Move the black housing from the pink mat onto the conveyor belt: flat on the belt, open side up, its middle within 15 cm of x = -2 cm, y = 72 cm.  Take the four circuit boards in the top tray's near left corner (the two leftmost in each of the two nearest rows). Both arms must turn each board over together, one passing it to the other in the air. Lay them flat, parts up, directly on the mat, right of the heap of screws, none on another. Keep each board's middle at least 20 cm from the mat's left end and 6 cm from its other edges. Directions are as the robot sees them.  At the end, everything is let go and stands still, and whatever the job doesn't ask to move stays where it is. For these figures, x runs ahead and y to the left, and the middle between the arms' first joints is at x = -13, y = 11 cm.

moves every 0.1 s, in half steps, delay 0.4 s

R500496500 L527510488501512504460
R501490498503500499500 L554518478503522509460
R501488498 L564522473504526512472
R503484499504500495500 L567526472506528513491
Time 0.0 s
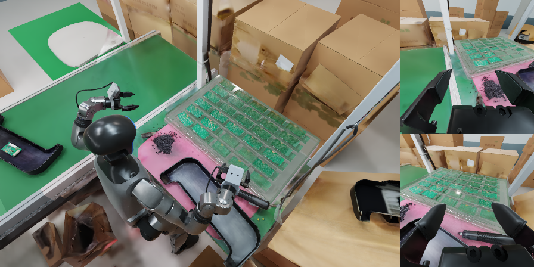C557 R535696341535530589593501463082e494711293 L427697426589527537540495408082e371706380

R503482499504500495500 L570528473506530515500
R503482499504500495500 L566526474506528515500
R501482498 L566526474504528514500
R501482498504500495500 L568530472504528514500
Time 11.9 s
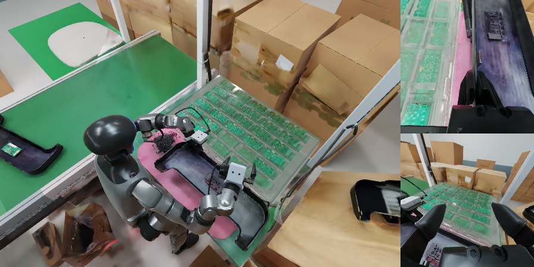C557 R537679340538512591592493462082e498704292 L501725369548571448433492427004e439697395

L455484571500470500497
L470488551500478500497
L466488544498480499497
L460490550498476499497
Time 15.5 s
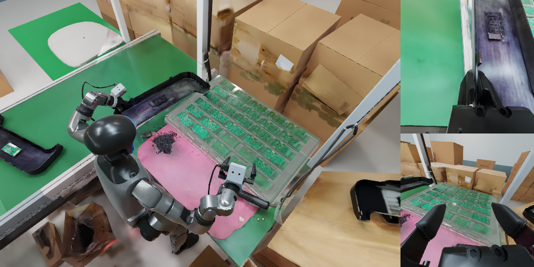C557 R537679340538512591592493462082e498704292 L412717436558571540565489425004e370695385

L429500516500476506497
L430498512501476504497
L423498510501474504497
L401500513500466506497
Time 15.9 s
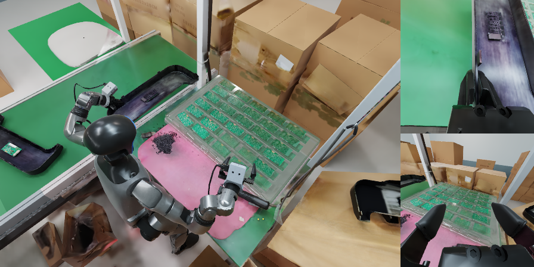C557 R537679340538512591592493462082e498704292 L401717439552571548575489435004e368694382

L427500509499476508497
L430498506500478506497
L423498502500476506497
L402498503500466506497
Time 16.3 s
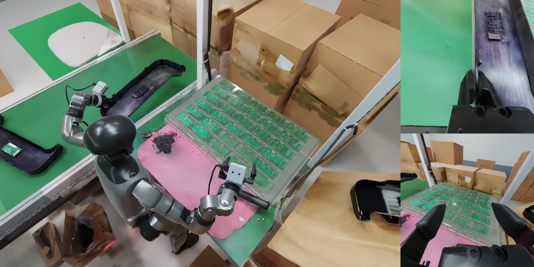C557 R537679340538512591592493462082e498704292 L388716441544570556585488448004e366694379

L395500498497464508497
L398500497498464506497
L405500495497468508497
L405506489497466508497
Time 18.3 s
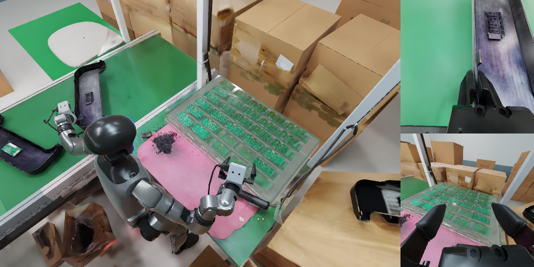C557 R537679340538512591592493462082e498704292 L338740434489571569594484531004e367706371

L477510492495500515497
L479506493496502513497
L482506496496502513497
L480504495496502513497
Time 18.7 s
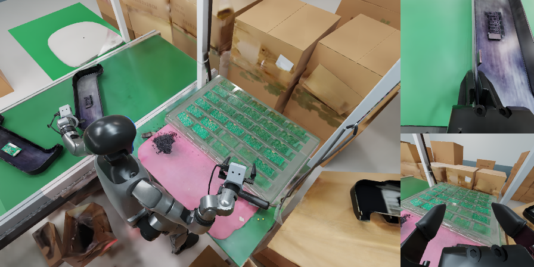C557 R537679340538512591592493462082e498704292 L336746434485572568592485536004e369709371

L483506494496504513497
L482508492494504513497
L482506490494502511497
L484502490492502510497
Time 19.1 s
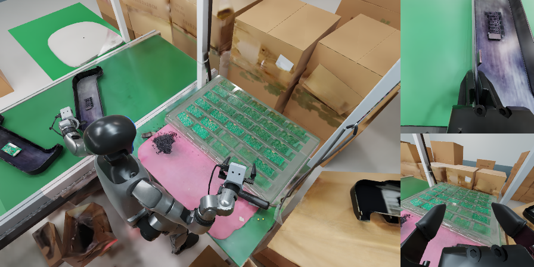C557 R537679340538512591592493462082e498704292 L336749434484571568592485536004e369710372

L484502490492502512497
L482502490492502512497
L484502490492502512497
L484502490492502510497
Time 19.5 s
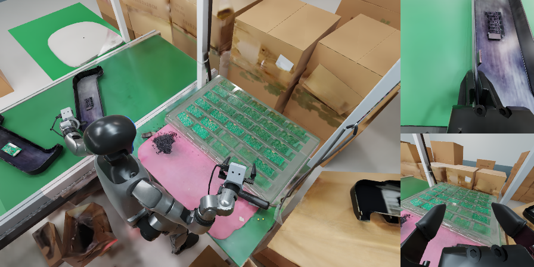C557 R537679340538512591592493462082e498704292 L336750435485571569592485535004e370710372

L485502489492502512497
L485502489492500512497
L484500490492500512497
L485502489492500510497
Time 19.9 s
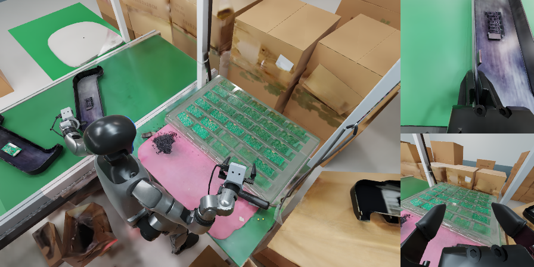C557 R537679340538512591592493462082e498704292 L336750435485570569592485535004e370710372

L485502489492500510497
L485502489492500510497
L485502489492500510497
L485502489492500510497
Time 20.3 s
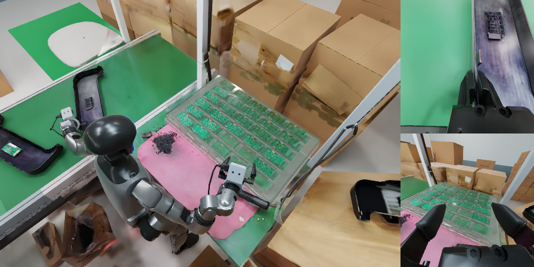C557 R537679340538512591592493462082e498704292 L336750435485571569593486535004e370710372

R500500500502500501486 L485502489492500510540
R500500500502500501486 L485502489492500510540
R500500500502500501492 L485504482490500509540
L483506482489500509528
L485504482491500508515
L489504488492500504505
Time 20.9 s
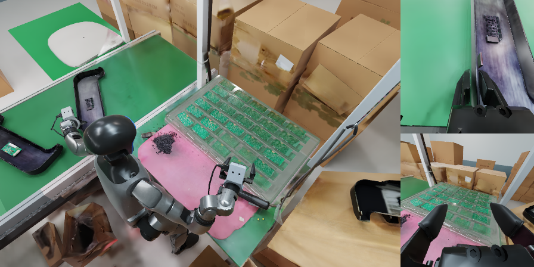C557 R537679340538512592592493462073e498704292 L336749436484569570593486535023e370710372

L492502493
L495502496
L496498499
hold
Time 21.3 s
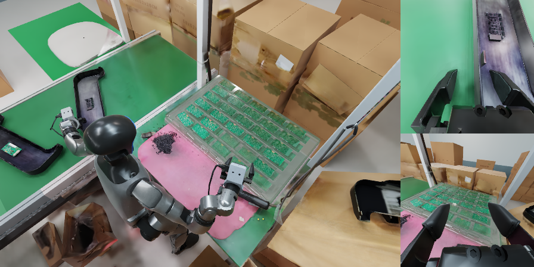C557 R537679340538512592592494462068e498704292 L335750434483571569593489535060e369710372

hold
R497502503505496504500 L504468501
R496506507509492510500 L505438504
R492508510514488515500 L510414508
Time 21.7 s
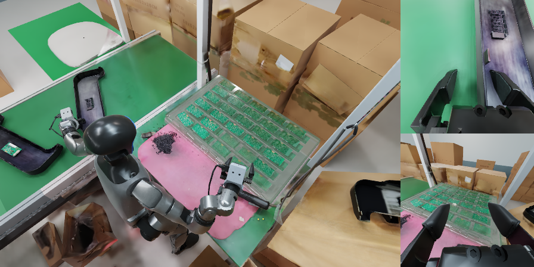C557 R537679340538512592592494462068e498705292 L334750433482572567593490535061e369709372

R494506506509490511500 L512438508
R493506508511490512500 L535454516504498499500
R493506508513488513500 L553462524504494499500
R490506509516486516500 L571456533504494499500
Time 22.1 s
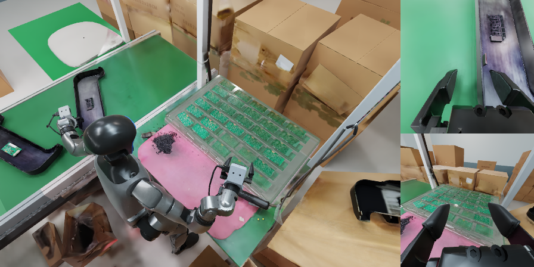C557 R536679340536509593593498464068e497706293 L333744433481573566593492535061e368708371

R494504506509490511500 L549468519
R491504508509490510500 L551476519500498500500
R490506509511490512500 L559478524501496503500
R490508511514486515500 L578476533504496501500
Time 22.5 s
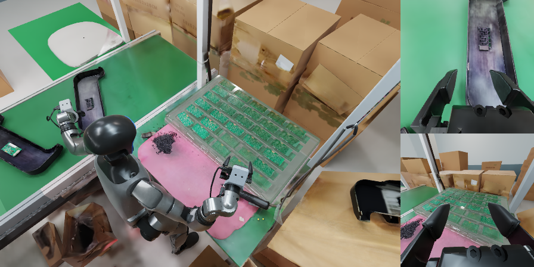C557 R535681342529504596595509471068e497708295 L341735437479571567592492538061e369708373

R493504508509490511500 L552482520
R493504508511490512500 L551488517499496504500
R490504509513488513500 L560490522499496504500
R488508511514486515500e494510500 L585488535499498502500
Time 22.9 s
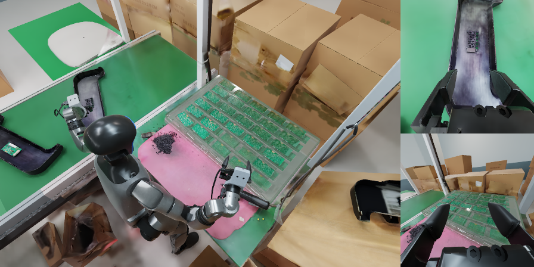C557 R534681343523499597596517477068e497709297 L352731442477571567591492540061e375712379

R491506508509488510500e494506494 L564492524
R490504509511488510500 L568492525500502500500
R490502509513488511500 L571494526500498500500
R490506511514486513500 L591492537503498499500
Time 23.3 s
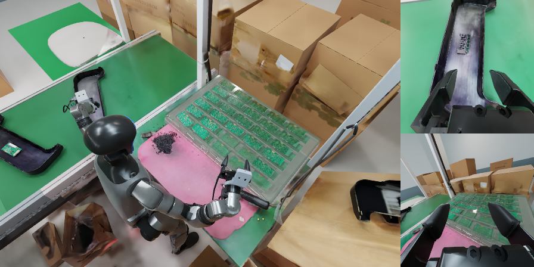C557 R533682345518494598595527484068e497711298 L360729445471571565589496545061e382715386

R491502508509490510500 L563492526
R490502509511490510500 L562490523503500505500
R489502509513488511500 L568490525503498505500e539502515
R488506511514484515500 L590488533503500503500e549500519
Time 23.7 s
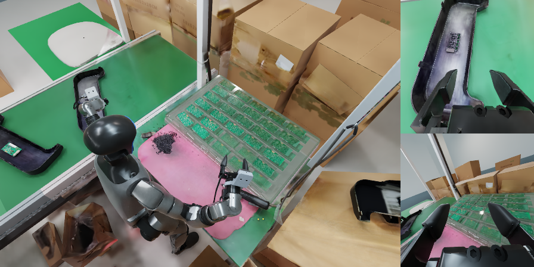C557 R532684346512488599594534492068e496712299 L372729449470571564588495547061e390716390

R491502508509488510500 L569488527
R490502509511488510500 L576490524501502498500
R487506513513486513500 L582490521
R487504513514484513500e492510499 L595488524502500501500
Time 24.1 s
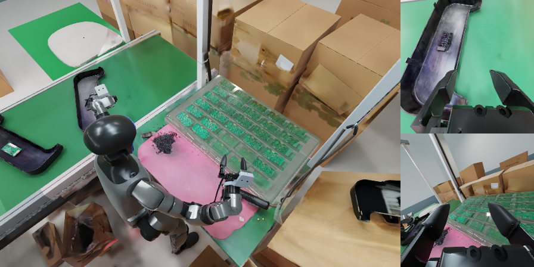C557 R530684347508482598591541500068e495714301 L381728452465570563587498550061e399717394

R489502509510488508500e494506494 L568490517
R489502509512488508500 L571488514
R488502511513488511500 L581486510
R487506513514486515500 L602486511502504501500
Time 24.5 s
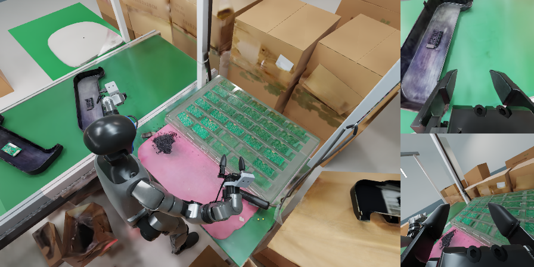C557 R529685348504475597587548509068e494715302 L393727455465570562586498551061e406717396

R490500509509488510500 L573484510
R488502511511488510500 L574486506
R488504511513486511500 L582486500503504499500e570484494
R485504512516484514500 L604486499501506498500e584480490
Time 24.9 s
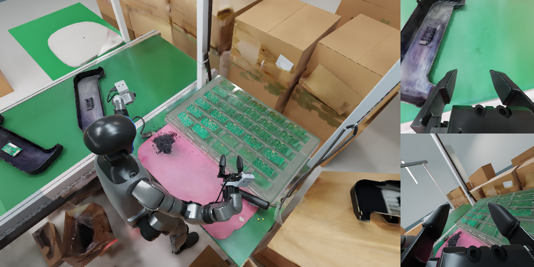C557 R528686350501470595584552516068e493717302 L402727456464570561586500551061e412716396

R489500509510488508500 L571484501
R488500511512488508500 L562484498
R488500511514486509500 L583482492504508499500
R487502513517484512500e494508504 L604480487503510497500
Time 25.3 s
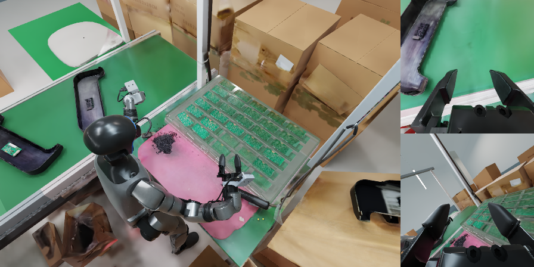C557 R527687351498463593579557524068e492718304 L415727456463571560586501551061e421715395

R489500509512488508500e496504499 L577478492505508497500e556476483
R489500509511488510500 L576480488503508497500e558476477
R488502511513488511500 L580482481503508497500
R487504513514486513500 L591480476503510497500
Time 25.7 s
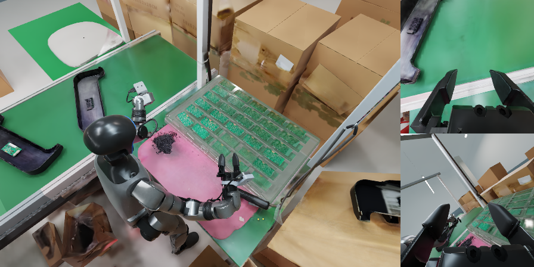C557 R526688352495456590573560533068e492719306 L425728454463572559586503551061e429714393

R489500509512488508500 L573476484505510497500
R489498507512488508500 L574472481505510497500
R489500509514486509500 L582474475506510496500e547472467
R485502512517484512500 L601478464504514493500e555468457
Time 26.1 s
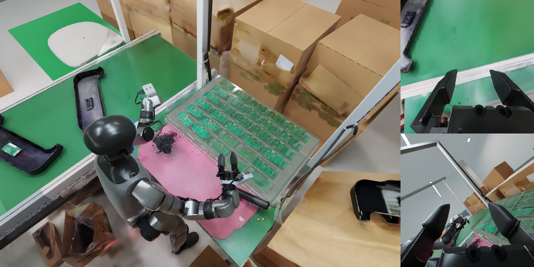C557 R525689354494450586566563541068e491720307 L436729450465574557587503549061e437711389

R489500509512488508500 L571476478506510496500
R489500509514488509500 L564476479506510496500
R489498509515486511500 L579474474506512496500
R485500512516484514500 L597474463504514493500
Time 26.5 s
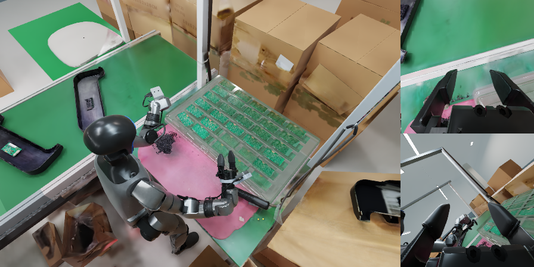C557 R524690355492442581558564551068e490721309 L449730444468576557589503545061e443710384

R489498509512488508500 L575470477508512494500e530468474
R487500508512488508500 L576468475508512494500e530464472
R488500511516486510500 L580472470506512496500
R486500510517486512500 L587476466504512495500
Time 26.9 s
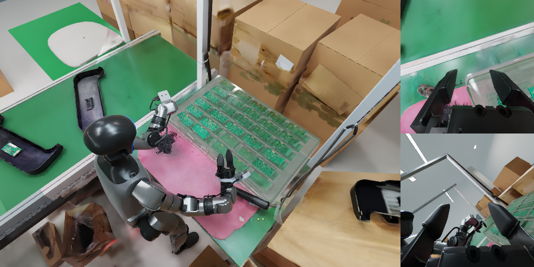C557 R523691356492436576550564559068e489722311 L457732439470578556590504543061e448707379

R489498509512488508500 L572472474506512494500
R489498507510490508500e499502497 L565470477506510494500
R491498508511490506500e499500496 L561468481508510494500
R491498508511492506500 L561468481508510494500
